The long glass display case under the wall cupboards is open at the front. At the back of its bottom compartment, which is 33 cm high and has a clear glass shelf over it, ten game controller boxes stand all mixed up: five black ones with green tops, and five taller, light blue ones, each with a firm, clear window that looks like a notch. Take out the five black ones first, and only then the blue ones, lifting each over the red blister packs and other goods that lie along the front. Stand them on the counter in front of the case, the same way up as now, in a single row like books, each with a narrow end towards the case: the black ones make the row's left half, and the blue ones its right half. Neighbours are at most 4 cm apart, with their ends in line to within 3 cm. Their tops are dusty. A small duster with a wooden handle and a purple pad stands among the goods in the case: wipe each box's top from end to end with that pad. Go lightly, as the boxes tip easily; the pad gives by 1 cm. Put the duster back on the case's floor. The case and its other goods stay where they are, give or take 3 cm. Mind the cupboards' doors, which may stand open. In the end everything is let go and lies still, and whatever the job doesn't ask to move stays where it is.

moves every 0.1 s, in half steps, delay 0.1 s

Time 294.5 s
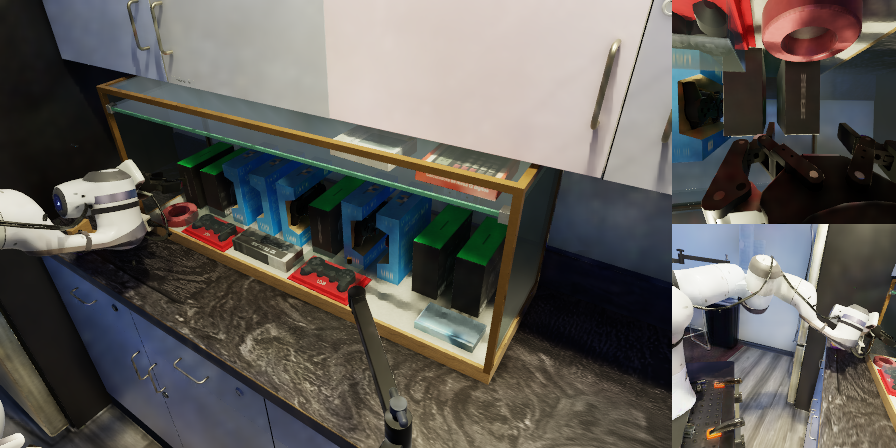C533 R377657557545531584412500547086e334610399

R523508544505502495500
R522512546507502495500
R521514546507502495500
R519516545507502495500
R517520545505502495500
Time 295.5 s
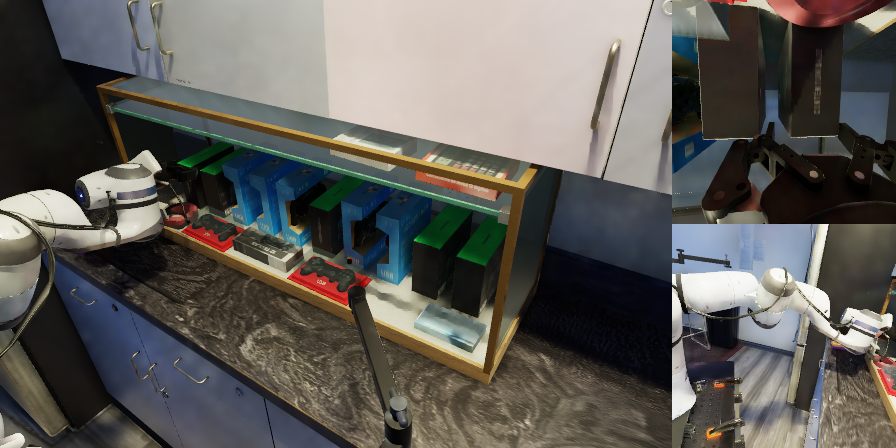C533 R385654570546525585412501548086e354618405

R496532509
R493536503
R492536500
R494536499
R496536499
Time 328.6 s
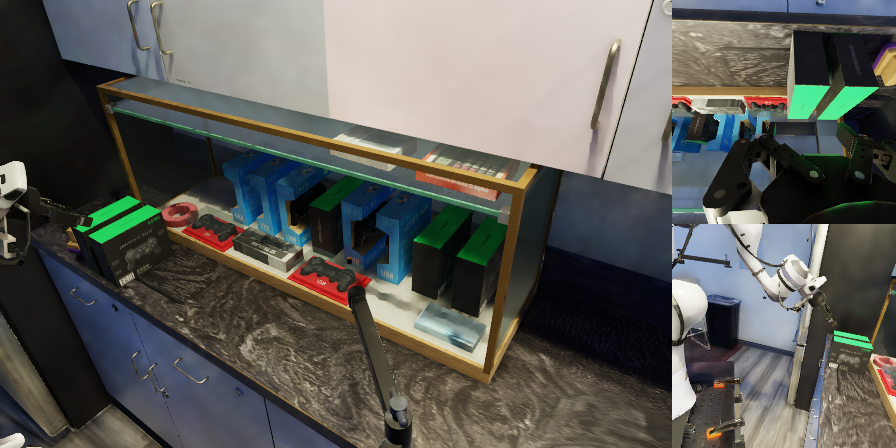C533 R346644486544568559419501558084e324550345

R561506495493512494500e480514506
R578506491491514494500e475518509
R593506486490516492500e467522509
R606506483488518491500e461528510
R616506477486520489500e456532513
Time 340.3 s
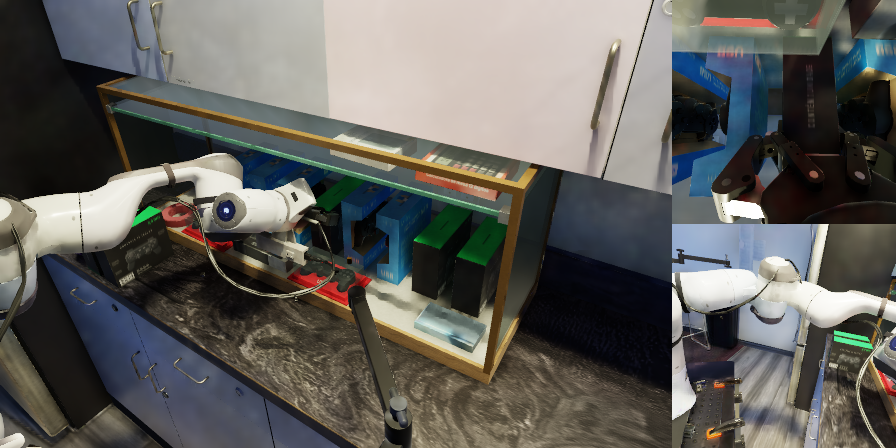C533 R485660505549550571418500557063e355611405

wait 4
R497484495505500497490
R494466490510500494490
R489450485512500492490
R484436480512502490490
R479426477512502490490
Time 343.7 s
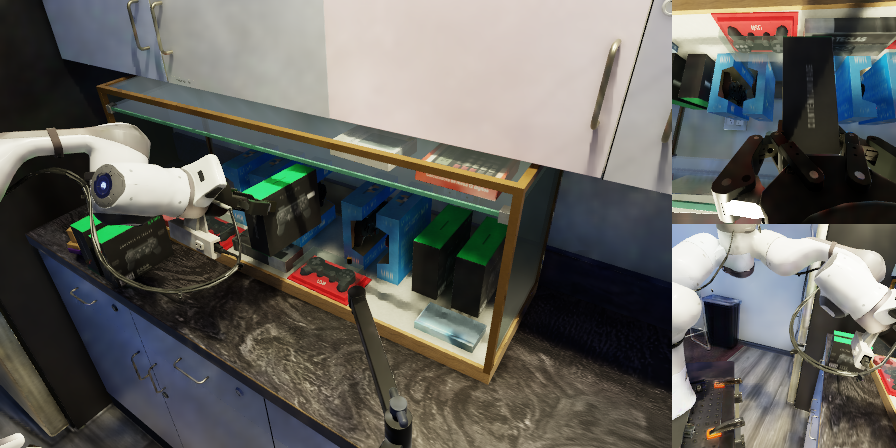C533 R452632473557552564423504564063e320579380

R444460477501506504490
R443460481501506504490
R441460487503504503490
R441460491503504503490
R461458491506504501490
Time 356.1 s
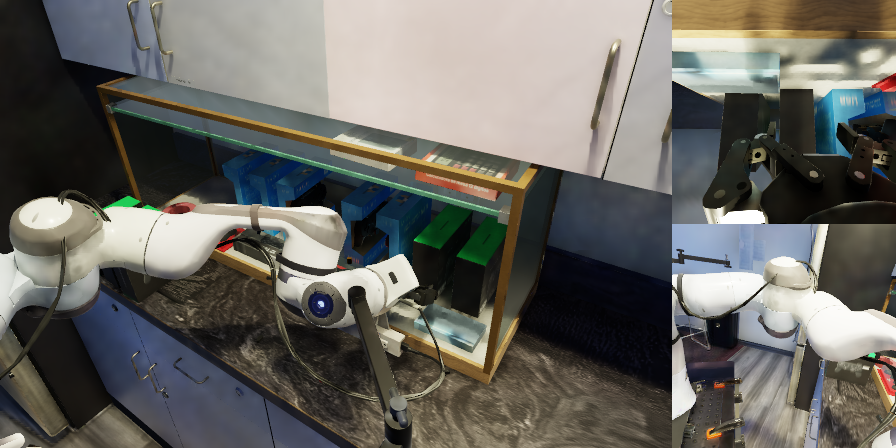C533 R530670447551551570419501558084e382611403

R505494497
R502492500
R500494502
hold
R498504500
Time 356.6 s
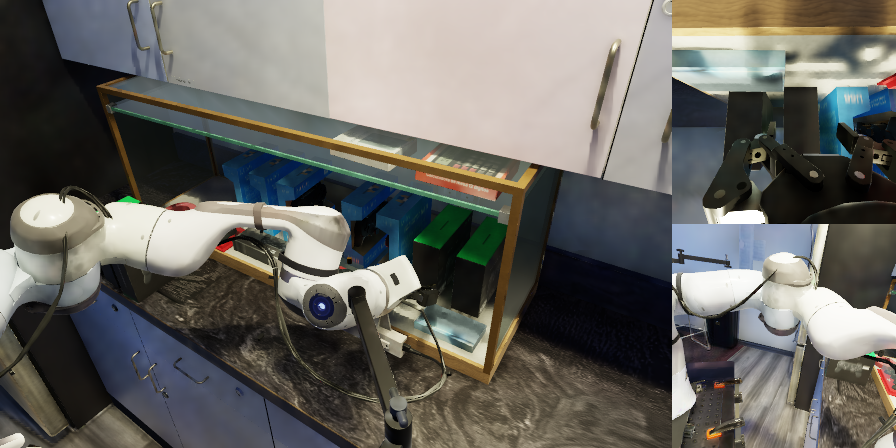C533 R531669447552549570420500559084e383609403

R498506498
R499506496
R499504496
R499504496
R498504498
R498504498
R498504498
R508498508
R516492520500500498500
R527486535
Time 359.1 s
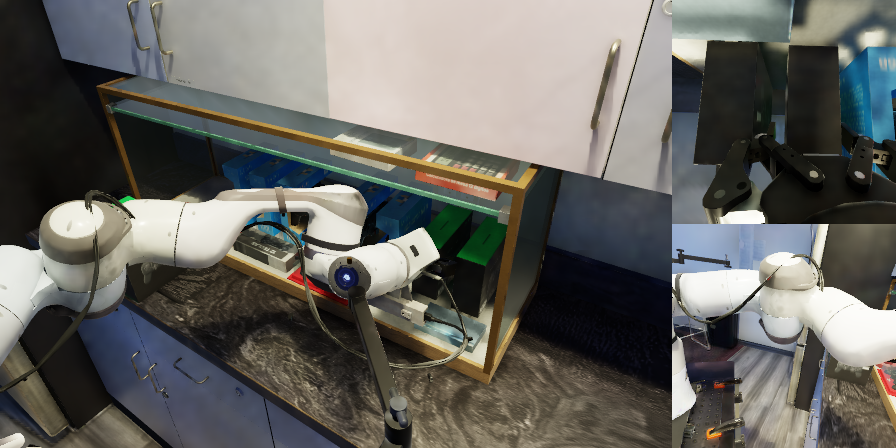C533 R543663461553546571419502559084e395610399

R497506505
R499504504
hold
hold
hold
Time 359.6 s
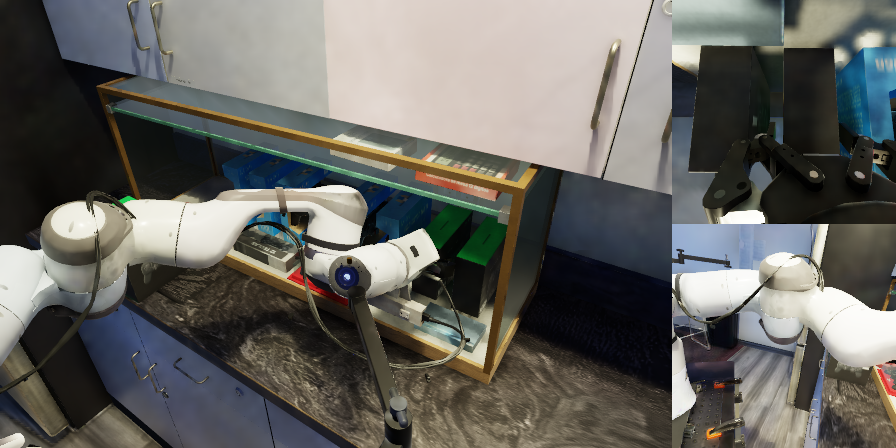C533 R542664462553546571420500559084e396610398

hold
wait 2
R498502500500500500460
R498500500500500500460
R498500498500500500460
R500500498500500500460
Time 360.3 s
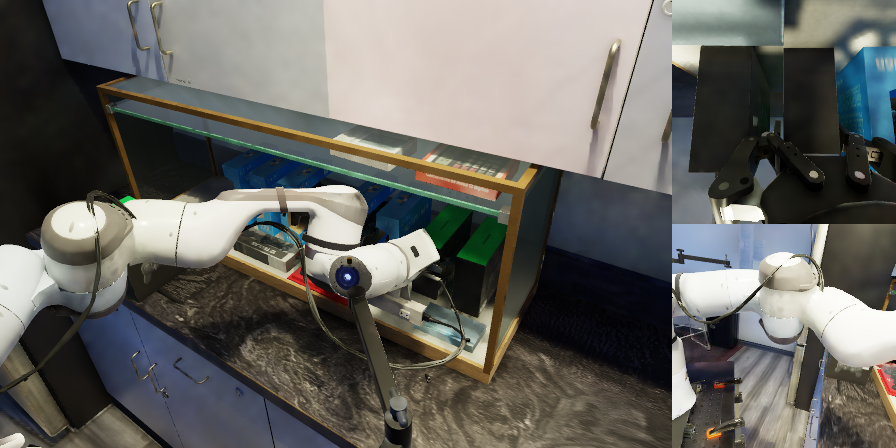C533 R542664462553546571420500560067e396610398

R498500498500500500460
R498500498500500500460
R498500498500500500460
R498500498500500500460
hold
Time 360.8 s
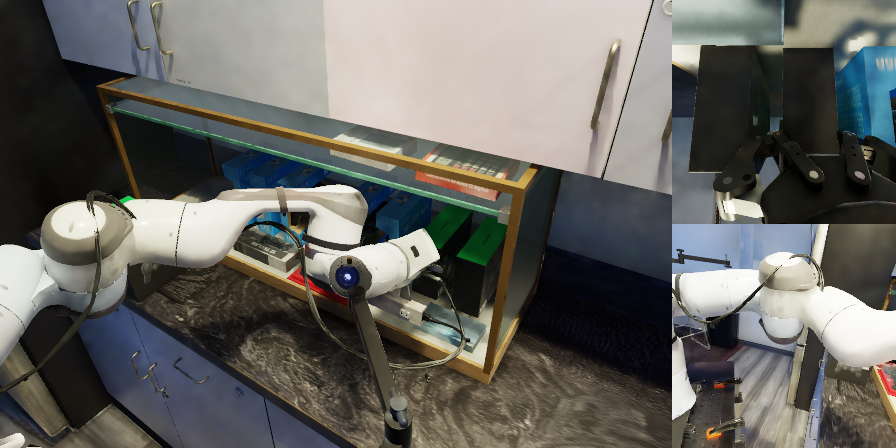C533 R542664462553546571420500560060e396610398

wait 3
R497484495
R494470490503500497490
R489454485
R483438484505502495490
R475428484505502495490
R469426481503502495490
R466428478503504495490
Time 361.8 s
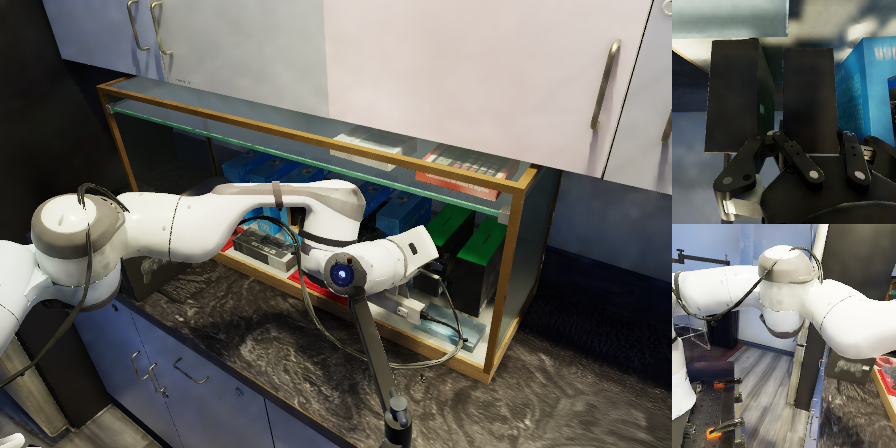C533 R542659459555545570422499562060e393606399

R463432473501504496490
R461434471501506496490
R460436467499508496490
R459438464498510498490
R459438464498510498490
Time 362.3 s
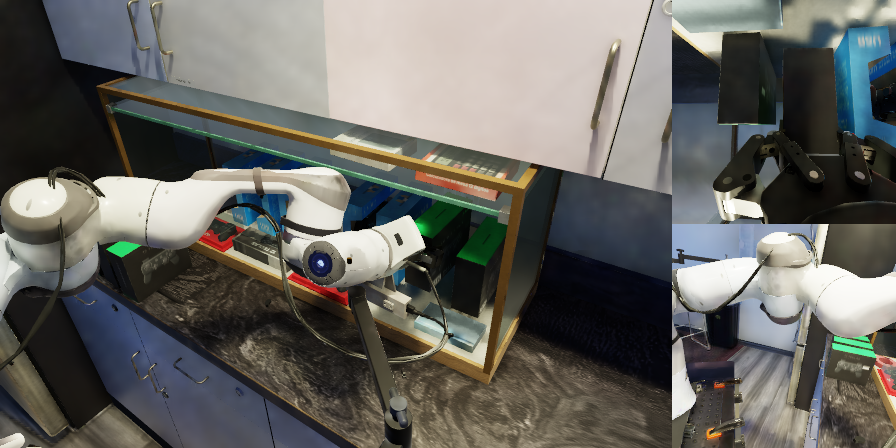C533 R537651454558545568424500565060e385599400

R457440464500512498490
R455440463500514498490
R453442463500514500490
R451444462500514500490
R451444464502514500490
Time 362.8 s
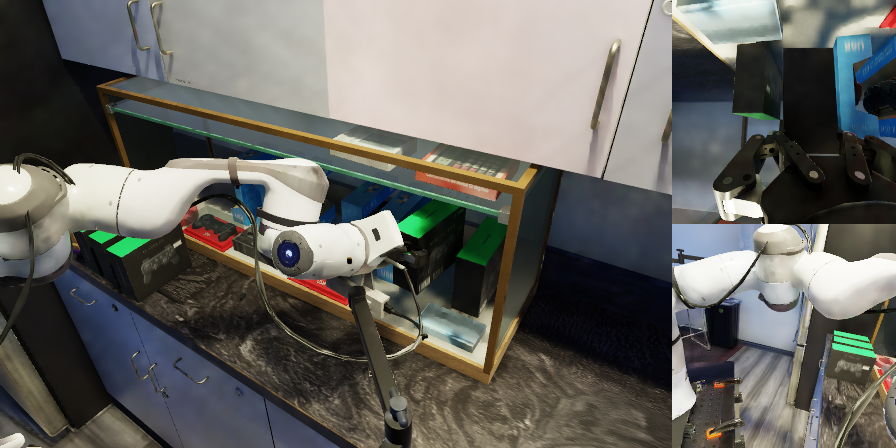C533 R529646447563547562429502570060e375593401

R451444464502514498490
R450444466502514498490
R448444468502512498490
R447446470502512498490
R447446472502512498490
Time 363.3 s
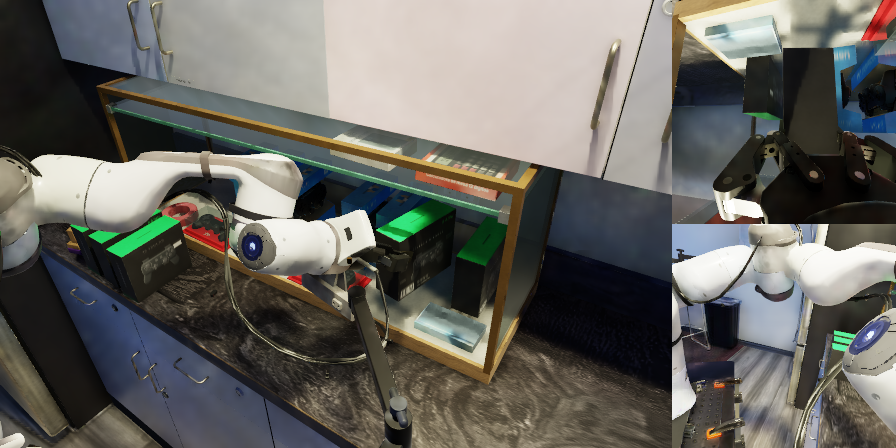C533 R520644441567549556435502576060e365589400

R446448474502512498490
R446446476502510498490
R445446480503510497490
R445446481505510497490
R444448483505510497490
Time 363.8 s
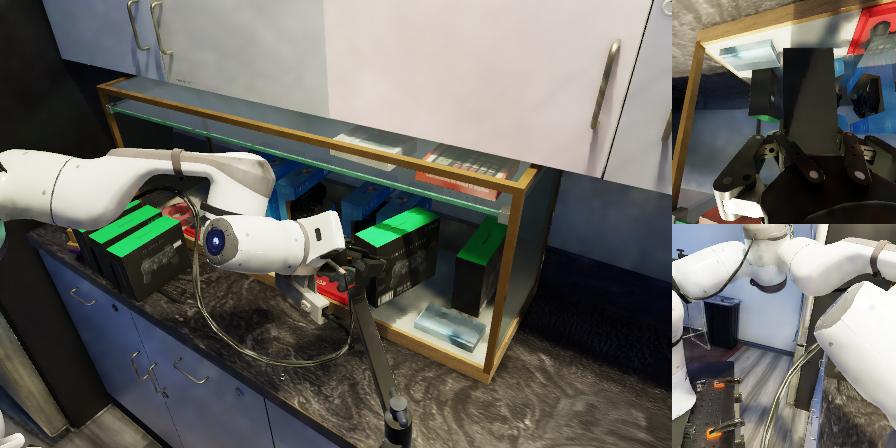C533 R510643436569552551439503579060e354585398

R443448487505508497490
R445448490505508495490
R446446492507506495490
R446446496507506495490
R447446498507506495490
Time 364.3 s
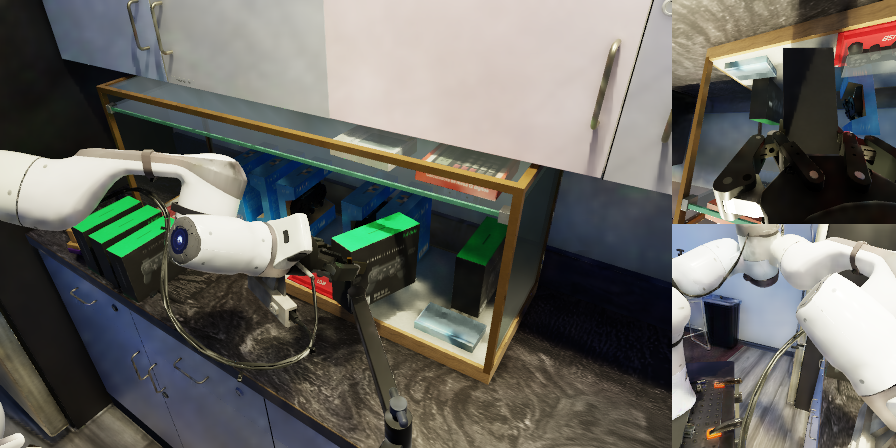C533 R498643433570553548442504581060e344582394

R446446502507504495490
R447446507507504495490
R442446510507502495490
R440446513507502495490e437490463
R430446519510502494490e431492460
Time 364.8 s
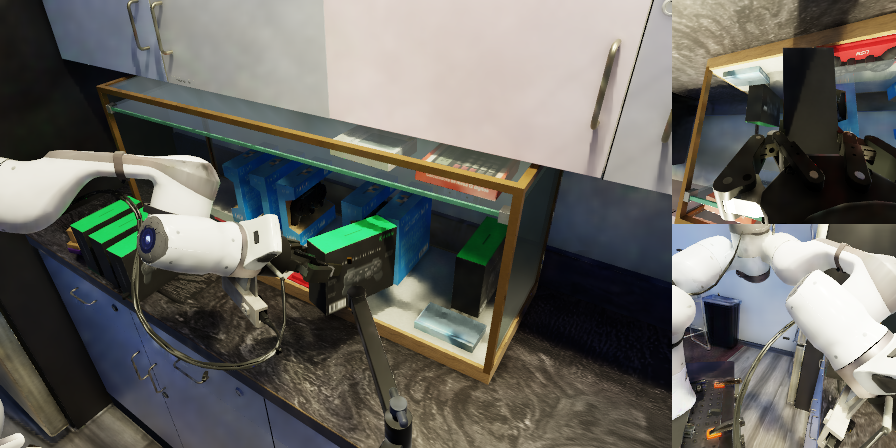C533 R486644434570554547443504582060e334580390

R423446524510500494490
R446444521510502494490
R472442514510502494490
R498440508510504494490
R514440503510504494490
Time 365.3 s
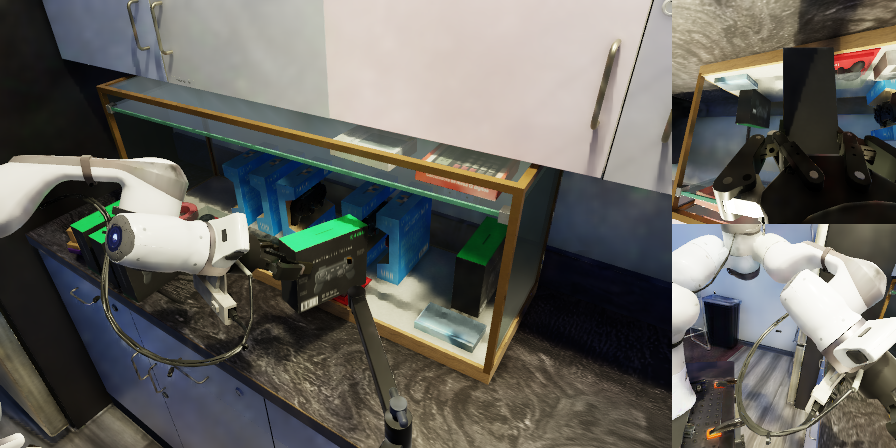C533 R474644437569554547441504581060e325580384

R516440502510504494490
R516440503512504494490
R511448507510502494490
R504464511507502495490
R499482514
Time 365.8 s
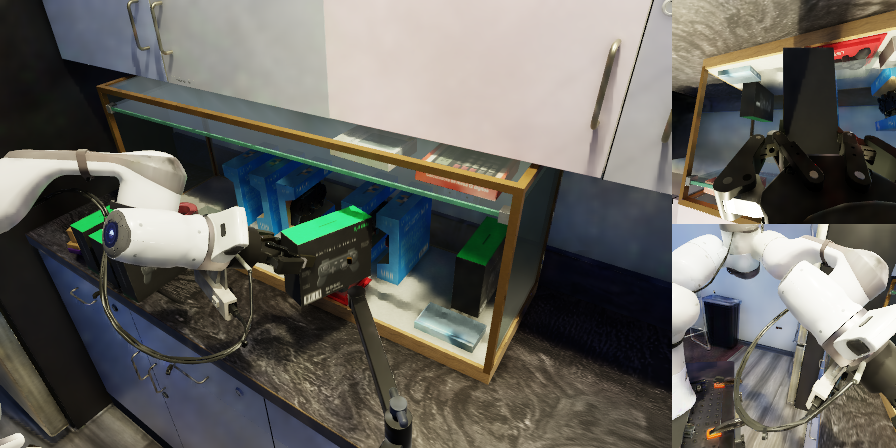C533 R476638436571551548443503582060e325579384

R497494512
R498500508
hold
R502504500
R502504498
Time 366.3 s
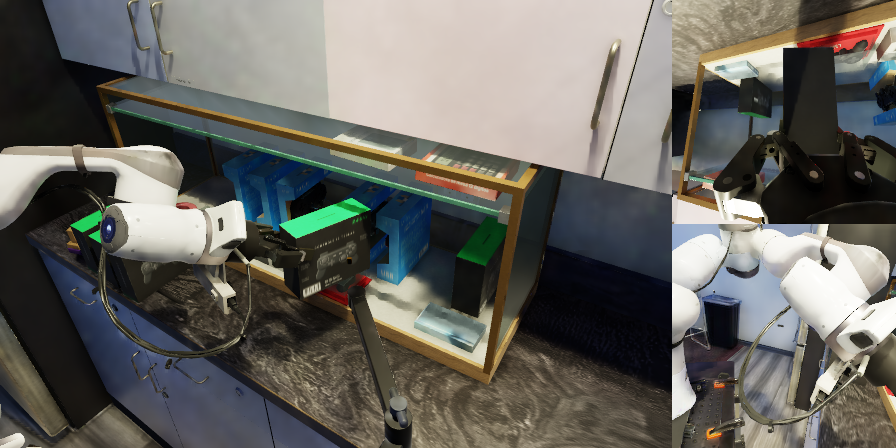C533 R475636437571550549443502582060e324578383

R502504498
R502504498
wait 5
R471502512498496500490
R437502525498494500490
R388504544500490498490
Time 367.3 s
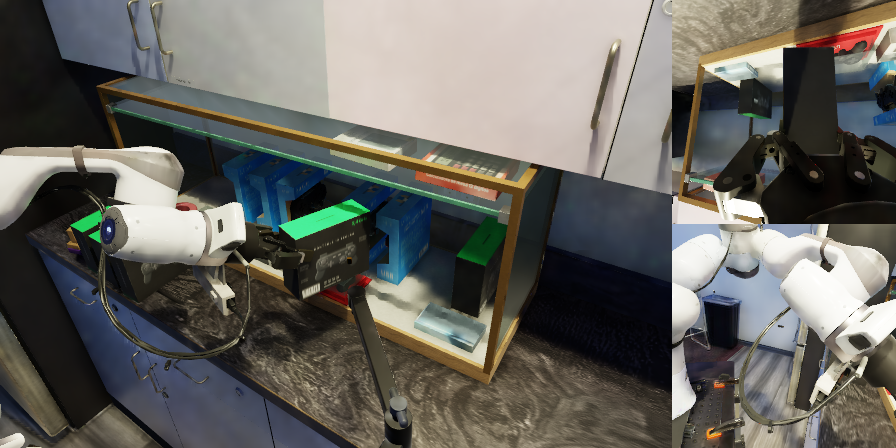C533 R474637438571550549443501582060e323579382

R348508558500486498490
R324514561502484500490
R319516558502484500490
R331518548504484501490e411522414
R345520541504486499490e421528423
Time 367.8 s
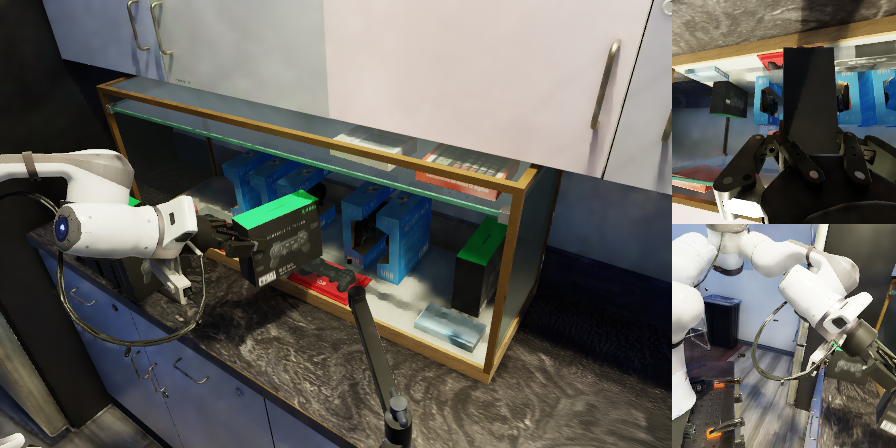C533 R448639451567549556435502576060e310579371

R361522534504486499490
R370522532502488498490
R370526532502486498490
R367530536503486497490e444548440
R366538540503484497490e444556447
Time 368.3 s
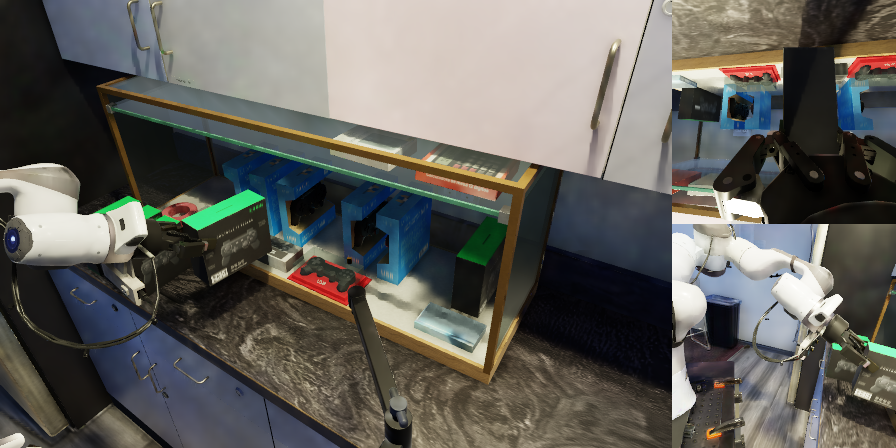C533 R420644460561548563428501569060e299583359

R369542544503484497490
R377552544503486497490
R386558544503486497490
R408564537503490497490e458594476
R426566530503492495490e461602481
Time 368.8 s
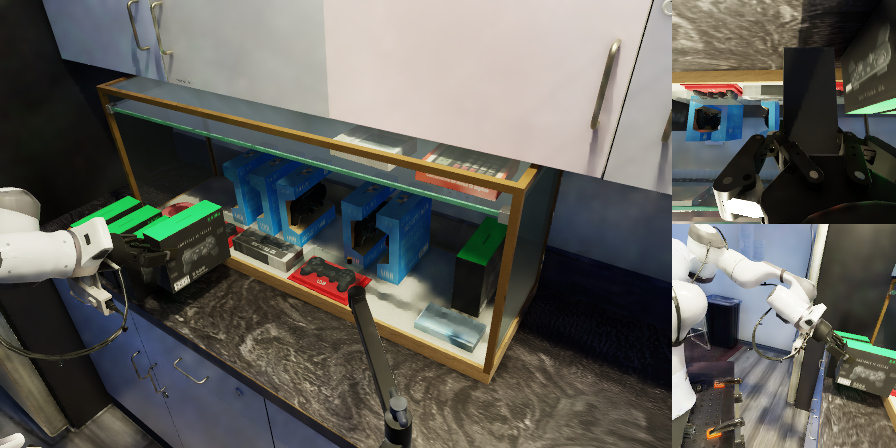C533 R395656468553549569421500561060e292591352

R451560520505494495490
R468554513506496493490
R484542507505498495490
R490532506503498495490
R495514505e487558485
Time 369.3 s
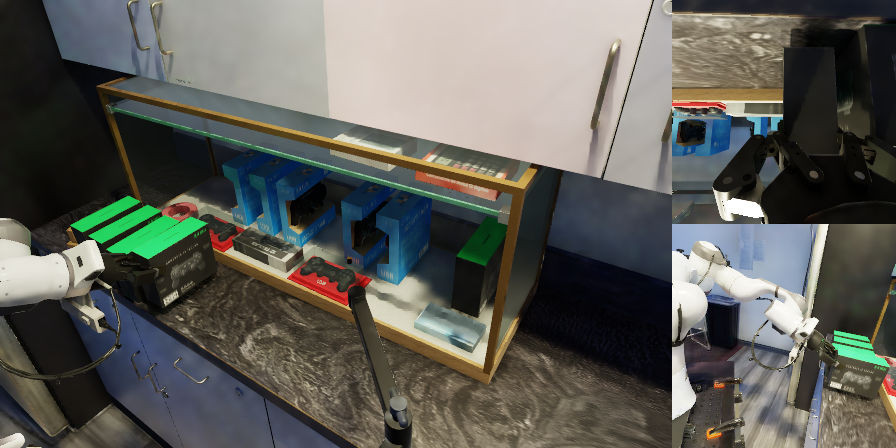C533 R386669470551548571419500558060e288604350

R497502503e489542485
R497492503
R498490502
R496490501
R496490501
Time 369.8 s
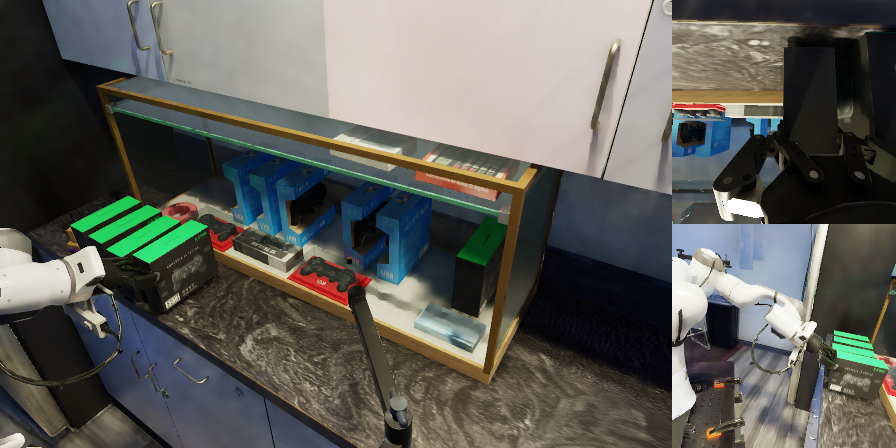C533 R386671471552546572419501559060e287610349

R498492500
R500492500
R500494498
R503496497
R500498498
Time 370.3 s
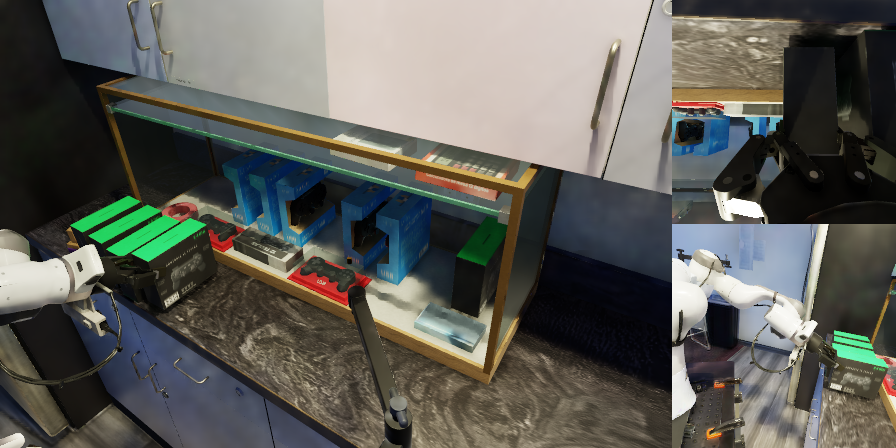C533 R385670471552546572419501558060e286611348

hold
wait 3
R500508498
R500518498
R498526498
R499534496
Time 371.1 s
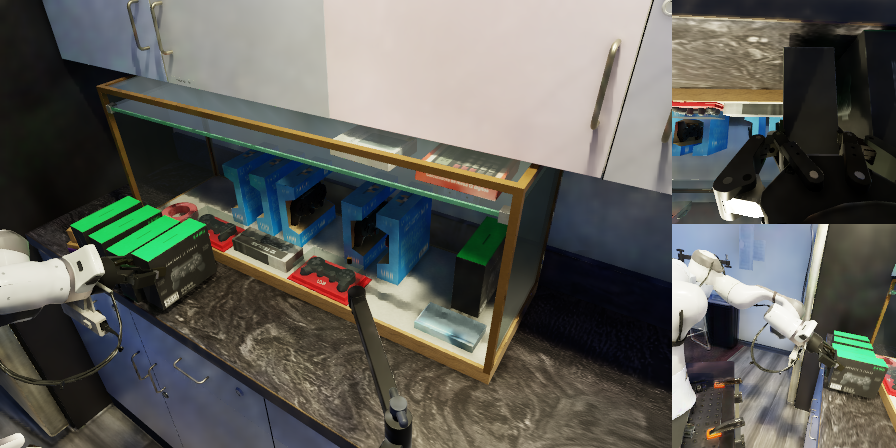C533 R385670471551546572418501557060e286612348

R501530496
R500522498e495536495
R500514500504502501514e497530495
R498510502502502500507
R498508500502502500507
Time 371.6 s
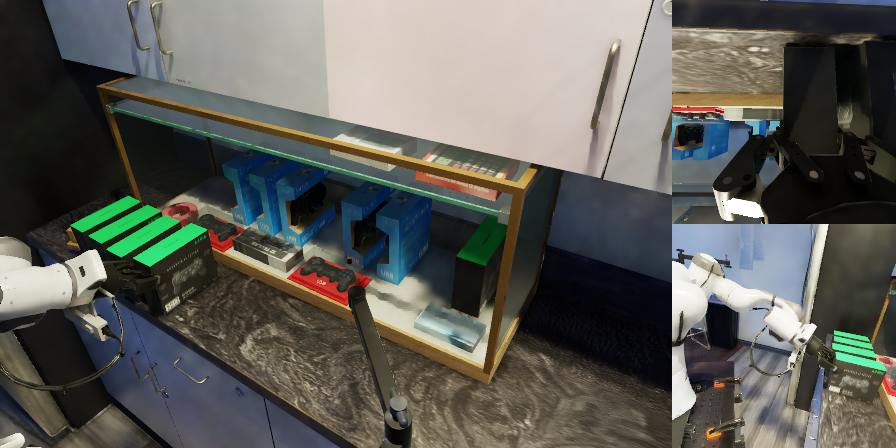C533 R385673471551546572418501558062e286615347

R498510500
R498510500
R498510500
R498510500
R498508500
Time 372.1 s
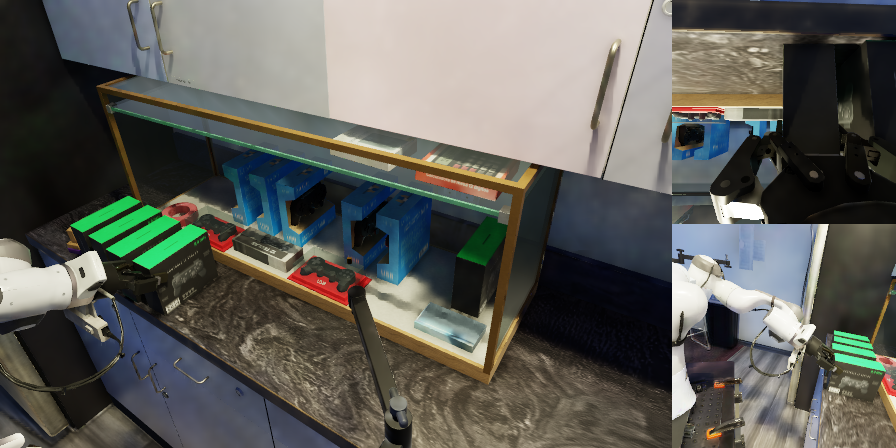C533 R385674471552546572419500558066e285616347

R500504500
hold
hold
R500478498
R497456493
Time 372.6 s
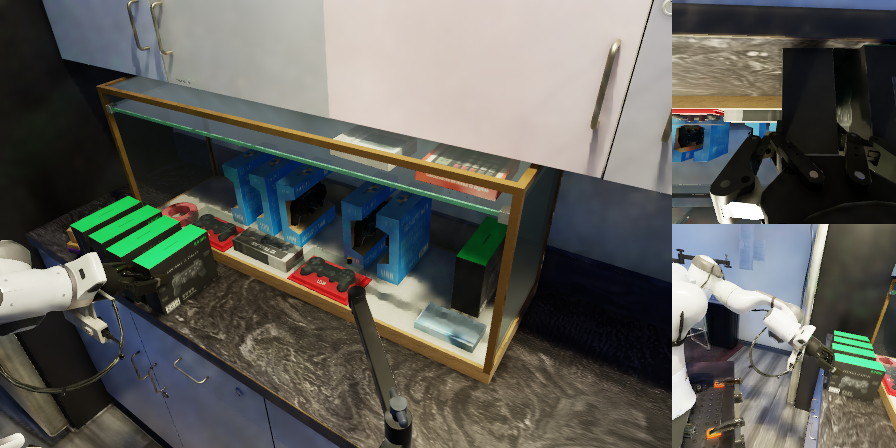C533 R385674470551546572419500558066e285616347

R494434490498500500505
R489420485496498501505
R486420479495498505500
R486426472492500508500
R499440469490500510513
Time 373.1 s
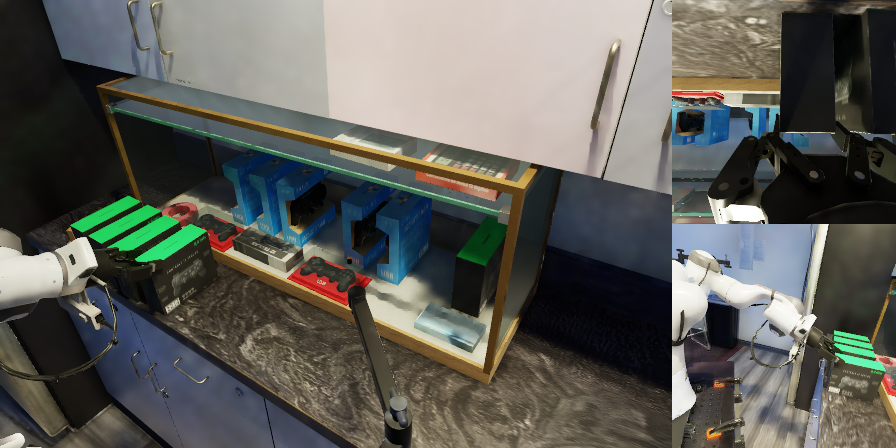C533 R384662471553543573419501558072e285611346

R513454470487500511513e525378491
R547472474483498513510
R573484475480498514500
R611500480476496517500
R641510482473496521500
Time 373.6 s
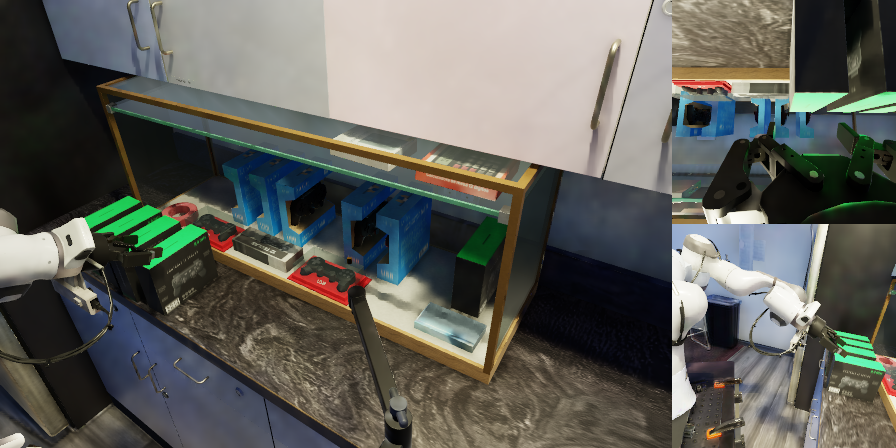C533 R390653469553546571419501559085e288599347

R664518483472496523500
R672522483474496523500
R673524479478496524500
R669522478482496525500
R656518480487496522500
